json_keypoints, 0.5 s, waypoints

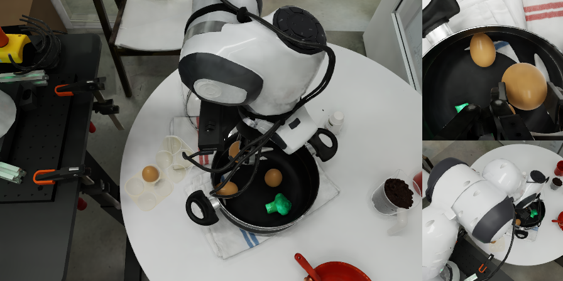R 519 -67 172, -15 4 -99, 11 99 3, 39. Camera 451 -351 765, 0 46 -89, 100 -6 -2
{"arm": {"points": [536.2, -72.6, 291.1, 515.5, -96.7, 171.7, 522.0, -38.1, 173.3]}}

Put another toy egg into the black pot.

{"arm": {"points": [565.3, -70.8, 208.1, 547.0, -78.2, 89.3, 549.1, -58.3, 89.4]}}
